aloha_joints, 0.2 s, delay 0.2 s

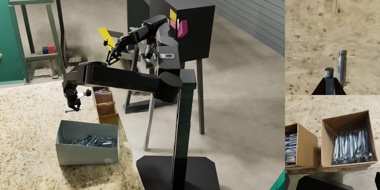R joints -103 86 106 -131 -110 -29 36, 475 -296 190, 59 37 -72, 24 -93 -29, 99. L joints -71 -164 49 76 -8 -48 43, 611 108 109, -12 -18 -98, -34 93 -13, 8. Torso joints 60. Base. Camera 196 1556 1203, 3 -83 -56, -100 -3 0
[-1.240, -2.860, 0.859, 1.334, -0.131, -0.844, 0.742, 0.08, -1.805, 1.496, 1.850, -2.287, -1.916, -0.498, 0.625, 0.99, 0.060, 0.000, 0.000, 0.000]

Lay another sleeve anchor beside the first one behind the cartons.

[-1.324, -2.899, 0.846, 1.259, -0.177, -0.766, 0.757, 0.00, -1.805, 1.496, 1.850, -2.287, -1.916, -0.498, 0.625, 0.99, 0.060, 0.000, 0.000, -0.001]
